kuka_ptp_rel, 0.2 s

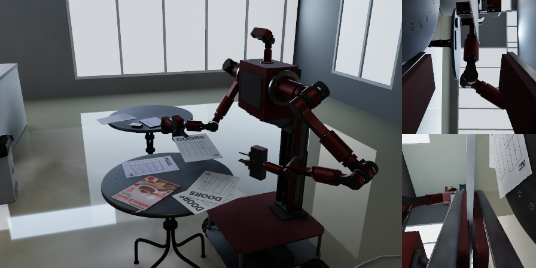R joints 122 -89 -66 -63 74 121 2, 405 -172 149, -16 98 -10, -2 -10 -99, 2. L joints -58 -44 152 -132 -16 -12 -63, 205 152 128, 39 -92 -1, 0 -1 100, 39. Camera 988 1677 873, -32 -88 -34, -94 34 0

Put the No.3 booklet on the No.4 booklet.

R: PTP_REL {A1 -1.93, A2 -1.96, A3 2.23, A4 -11.57, A5 -3.92, A6 -7.84, A7 9.30}
R: GRIP(0.0)
L: PTP_REL {A1 0.02, A2 0.21, A3 -0.03, A4 -0.05, A5 -0.01, A6 0.15, A7 -0.04}
L: GRIP(40.4)
